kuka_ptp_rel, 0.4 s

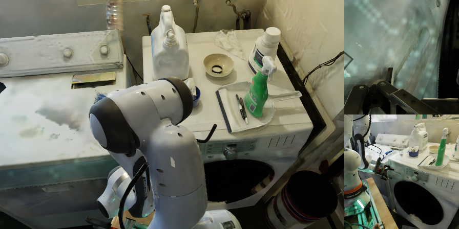R joints 35 27 23 -156 -97 102 30, 325 145 6, 81 -44 -38, -58 -68 -45, 88. Camera -123 -5 979, 57 19 -80, 31 -95 -1

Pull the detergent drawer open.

PTP_REL {A1 3.18, A2 0.51, A3 3.29, A4 -4.75, A5 4.92, A6 -1.55, A7 6.25}
GRIP(87.9)
